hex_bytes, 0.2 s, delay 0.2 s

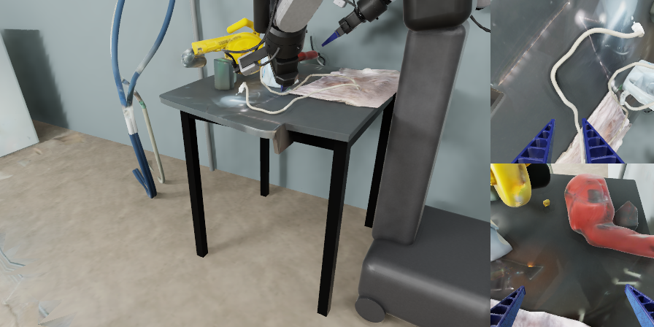R 308 231 1416, -73 60 32, 42 2 91, 103. L 88 259 935, -3 77 63, -21 -62 75, 30. Camera 357, -1 47 88, 100 3 0

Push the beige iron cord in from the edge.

8008008008008008000007FF84A7697EF7E57ACB5F
